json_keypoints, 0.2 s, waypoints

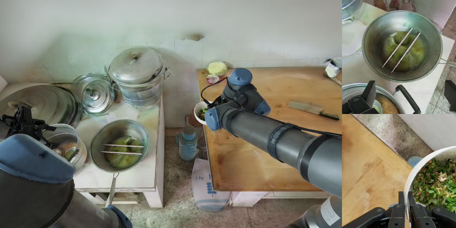R 552 -259 259, 13 8 -99, 80 59 15, 6. L 478 467 346, 25 -56 -79, -91 -41 0, 88. Camera 0 7 1011, 63 -4 -77, -10 -99 -3
{"right": {"points": [536.9, -269.0, 377.8, 541.7, -266.5, 257.2, 562.4, -251.2, 261.1]}, "left": {"points": [448.0, 534.0, 440.7, 429.0, 444.9, 345.9, 527.3, 488.5, 346.2]}}

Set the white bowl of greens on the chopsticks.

{"right": {"points": [538.2, -153.6, 370.5, 544.0, -148.0, 250.3, 556.7, -132.8, 253.3]}, "left": {"points": [447.8, 534.8, 440.8, 429.3, 445.7, 346.0, 527.3, 489.3, 346.5]}}
